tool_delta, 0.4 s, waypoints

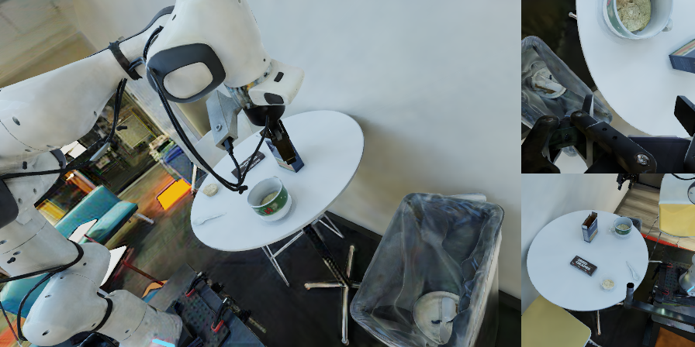R -97 278 505, -12 94 31, -10 -32 94, 82. Camera 509, -29 50 81, 86 50 0

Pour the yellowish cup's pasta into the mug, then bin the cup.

R562614599471521517499
